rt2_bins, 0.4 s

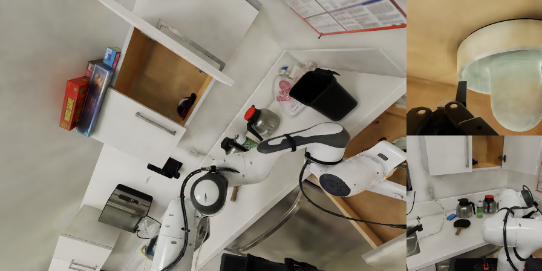R 591 -462 -125, 58 -38 -72, 54 84 0, 68. Camera 139 -569 599, 61 75 -24, 23 -46 -86

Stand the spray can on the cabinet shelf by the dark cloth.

0 116 139 182 128 127 136 34
